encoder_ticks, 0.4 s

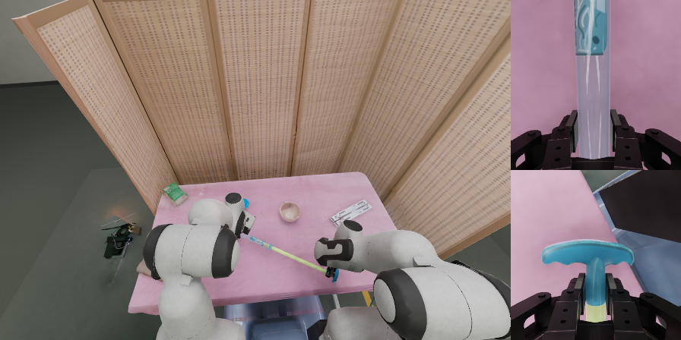R joints -3 -13 -1 -174 11 148 60, 240 -254 67, -21 12 -97, -86 46 24, 17. L joints -9 12 -1 -144 0 156 62, 458 165 67, 0 0 -100, -88 47 0, 26. Camera -57 72 1115, 68 -1 -73, -4 -100 -3
2014,1901,2039,66,2169,3733,2727,17,1948,2182,2031,411,2053,3818,2752,26

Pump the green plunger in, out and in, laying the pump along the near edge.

2030,1915,2047,77,2187,3737,2734,0,1949,2185,2031,416,2055,3816,2755,0
